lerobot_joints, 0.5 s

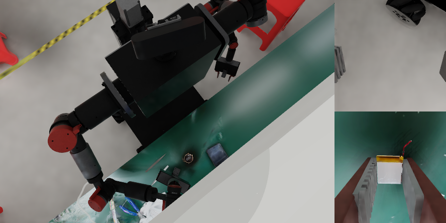R joints 145 -77 -135 -85 49 116 -71, 395 -210 13, -1 0 -100, 88 48 -1, 19. L joints -44 -80 84 -72 110 -21 -60, 106 442 -321, 30 -17 -94, -84 -52 -17, 70. Torso joints 532. Base. Head -18 52. Camera 274 -152 1104, -14 10 -98, 58 81 0
{"right_j1.pos": 145.2, "right_j2.pos": -76.6, "right_j3.pos": -134.9, "right_j4.pos": -85.2, "right_j5.pos": 48.9, "right_j6.pos": 116.4, "right_j7.pos": -70.8, "right_grip.pos": 27, "left_j1.pos": -44.0, "left_j2.pos": -80.4, "left_j3.pos": 84.4, "left_j4.pos": -72.3, "left_j5.pos": 110.4, "left_j6.pos": -20.6, "left_j7.pos": -59.7, "left_grip.pos": 100, "t1.pos": 532.3, "forward.pos": 0.0, "left.pos": 0.0, "turn_left.pos": 0.0, "pan.pos": -17.9, "tilt.pos": 52.0}

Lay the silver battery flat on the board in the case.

{"right_j1.pos": 146.6, "right_j2.pos": -76.8, "right_j3.pos": -133.7, "right_j4.pos": -86.2, "right_j5.pos": 49.9, "right_j6.pos": 119.4, "right_j7.pos": -70.0, "right_grip.pos": 0, "left_j1.pos": -44.0, "left_j2.pos": -80.4, "left_j3.pos": 84.4, "left_j4.pos": -72.3, "left_j5.pos": 110.4, "left_j6.pos": -20.6, "left_j7.pos": -59.7, "left_grip.pos": 100, "t1.pos": 532.3, "forward.pos": 0.0, "left.pos": 0.0, "turn_left.pos": 0.0, "pan.pos": -18.0, "tilt.pos": 51.9}
